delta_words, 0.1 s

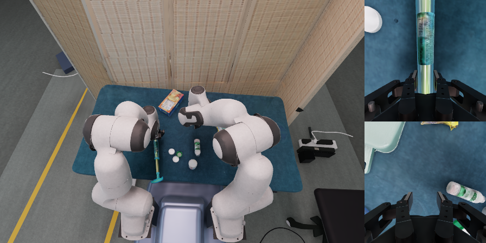R 76 1091 645, 0 100 0, 37 0 -93, 44. L -178 1182 586, 0 100 0, -99 0 -12, 27. Camera 1208, 0 86 52, 100 0 0

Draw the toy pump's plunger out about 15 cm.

R left 43 down 4 near 16 tipaway 0 close 1 L left 1 up 22 near 3 tipaway 0 close 27
